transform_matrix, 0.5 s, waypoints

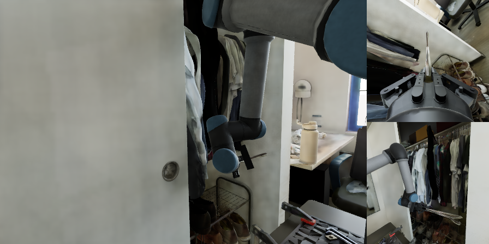R 529 -177 116, 50 -80 -34, -48 7 -87, 15. Camera 30 474 405, 80 -59 -12, -60 -80 -3
matrix: -0.719 -0.484 0.498 0.529 -0.599 0.071 -0.797 -0.177 0.351 -0.872 -0.341 0.116; gripper: 0.015

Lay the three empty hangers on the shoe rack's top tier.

matrix: -0.801 -0.088 0.592 0.587 -0.596 0.039 -0.802 -0.179 0.047 -0.995 -0.084 -0.098; gripper: 0.000
